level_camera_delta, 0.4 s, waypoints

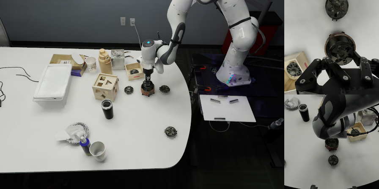R 42 1038 969, 1 100 0, -4 0 -100, 59. Camera 1140, 0 77 64, 100 0 0

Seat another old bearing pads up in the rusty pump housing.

R500512500500500500460
